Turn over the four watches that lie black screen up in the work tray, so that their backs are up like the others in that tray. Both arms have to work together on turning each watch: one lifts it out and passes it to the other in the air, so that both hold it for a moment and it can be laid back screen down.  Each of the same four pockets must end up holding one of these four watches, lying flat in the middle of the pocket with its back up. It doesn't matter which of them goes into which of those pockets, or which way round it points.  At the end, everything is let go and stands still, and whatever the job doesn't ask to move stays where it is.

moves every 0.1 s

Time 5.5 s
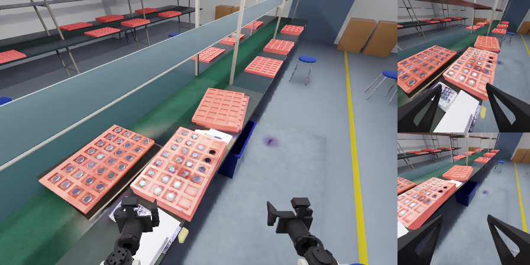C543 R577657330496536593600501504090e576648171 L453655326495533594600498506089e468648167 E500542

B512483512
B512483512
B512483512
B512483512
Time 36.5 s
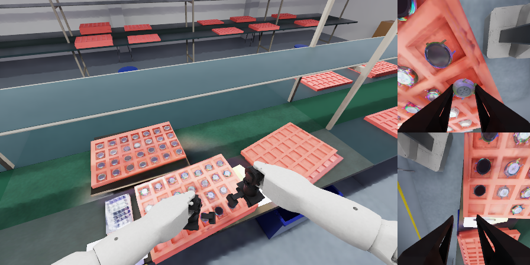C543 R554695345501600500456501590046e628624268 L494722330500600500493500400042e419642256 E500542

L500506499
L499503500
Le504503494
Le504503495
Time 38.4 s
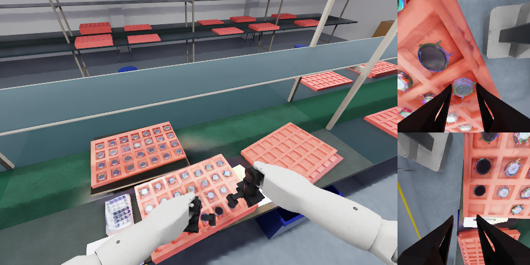C543 R554695345501600500456501590046e628624268 L494724329500600500492500400049e421643254 E500542

L499487500
L500481501
R495500499 L494477500e492498494
R489502499 L487475499e488497490
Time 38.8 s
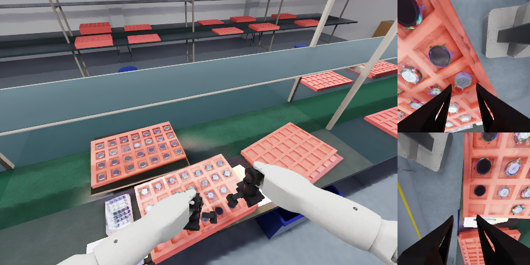C543 R554696345501600499456501590046e627624268 L494716330500600500491500400049e418642254 E500542

R474504497500499500500 L475476492
R460506494 L465480482
R446509492500497501500 L452479480500499500508
R439510492500496501500 L443477481500499501508
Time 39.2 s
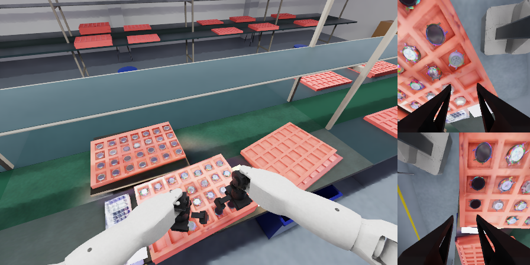C543 R539699342501600500454501589046e619628271 L482706325501600501492501400053e406638247 E500542

R436510492500497501500 L440477478500499501505
R436509492500497501500 L442477477e456477466
R443510493 L449480478e464479468
R450511494 L456486478
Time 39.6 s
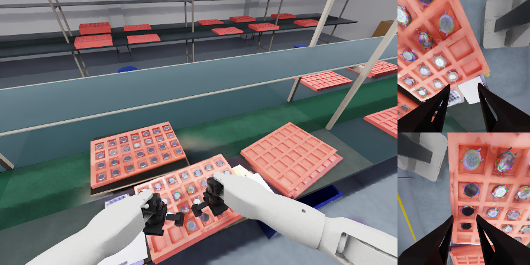C543 R517704339500600499452501587046e603633275 L461697318501600502493502400055e390630236 E500542

R465514496500499500500 L471492482
R477516497e480504503 L480493490
R489518498e488503500 L491496496
R498519500 L498497498
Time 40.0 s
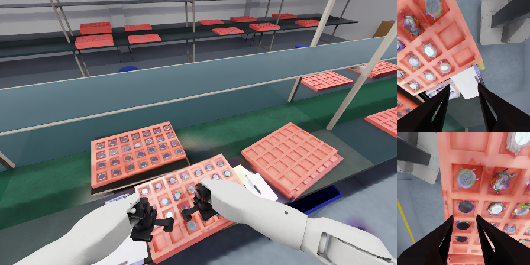C543 R509711338501600500451500587046e595635276 L453696314500600500493500400055e384626232 E500542

R499516501 L501498499
R499516499 L500498500
R497512497 L500498500
R496508496 L500498500e503503498
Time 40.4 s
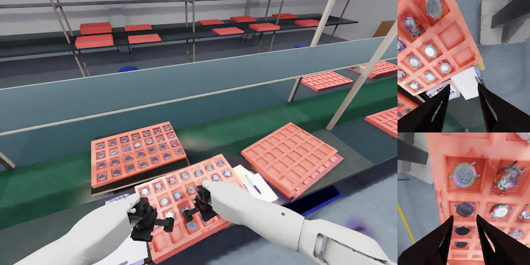C543 R510716339501600500452500588046e594637275 L453696314500600501493501400055e384626232 E500542

R497503498 L501498500e503503498
R497500499
R497499498 L502500498
R498499498 L500498501
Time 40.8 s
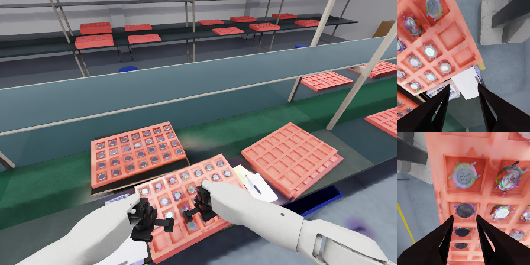C543 R510717339501600500452500588046e593637275 L454696314500600501492501400055e385626231 E500542

R498499498 L499498501
R498500499 L499498501
hold
hold
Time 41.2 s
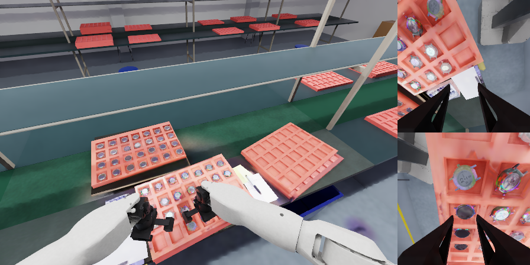C543 R509717339501600500451500587046e593637275 L454696314500600501493501400055e385626231 E500542

hold
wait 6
R500499500501499500500
R500500500
R501503500500498500500
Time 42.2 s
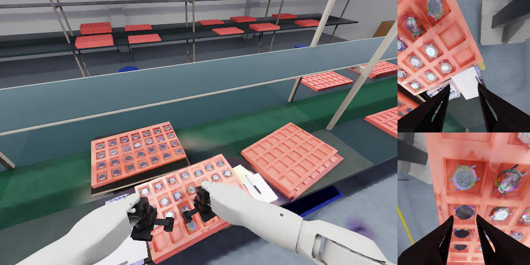C543 R509718339500600500450500587046e593637275 L454696314500600501493501400055e385626231 E500542

R501505499500497500500
R501507500
R500507500
R499507500
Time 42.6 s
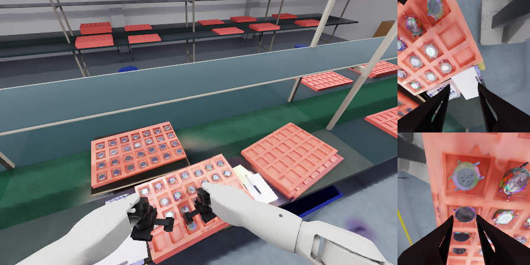C543 R510721339501600500449500586046e592637275 L454696314500600501493501400055e385626231 E500542

R498507499
R498504499
R498502499
hold
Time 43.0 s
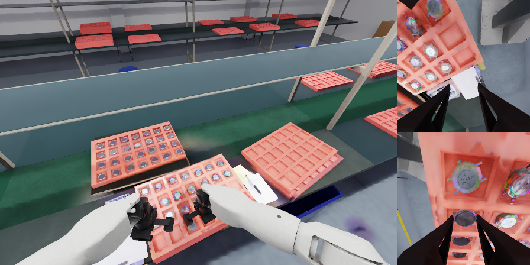C543 R510722339501600500449500586046e591638274 L454696314500600501493501400055e385626231 E500542

hold
R499499500500499500487
R499499500500499500487
R499500500500499500491
R499500500500499500491
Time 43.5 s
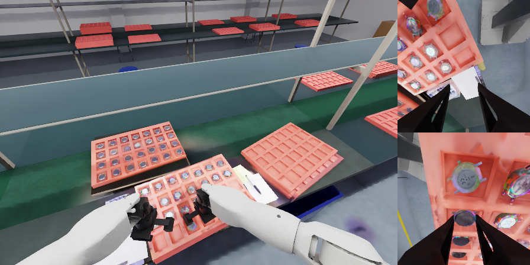C543 R510722339501600500448501586043e591638274 L454696314500600501493501400055e385626231 E500542

R499499500500499500491
hold
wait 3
R500496500 L501498502500501499500
R500493500 L502498504500501497500
